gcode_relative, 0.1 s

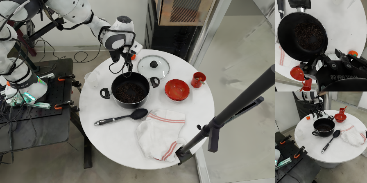R 568 71 146, 0 -2 -100, -14 99 -2, 50. Camera 500 -614 939, 10 52 -85, 98 -18 0

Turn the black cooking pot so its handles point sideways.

G91 G1 X-1.0 Y-0.2 Z-0.7 A0.0 B0.0 C0.0 S49.9
